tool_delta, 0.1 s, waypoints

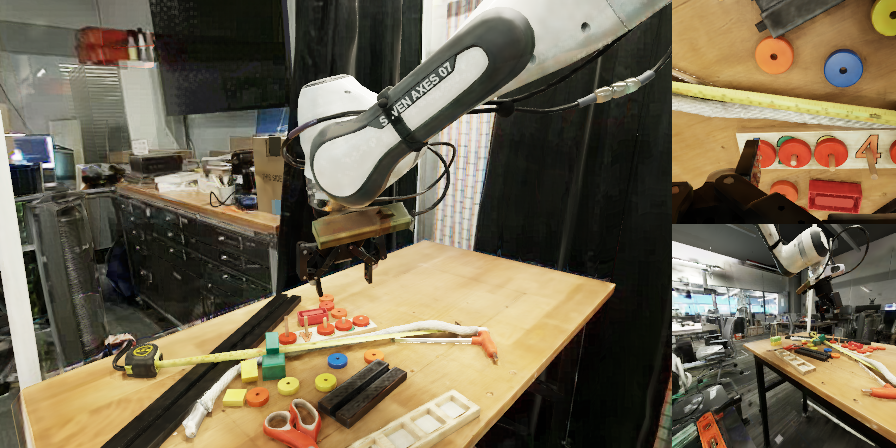R 7 280 637, 6 97 21, -95 12 -28, 82. Camera 431, -1 25 97, 100 3 0

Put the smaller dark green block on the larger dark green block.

R499600518497489508500
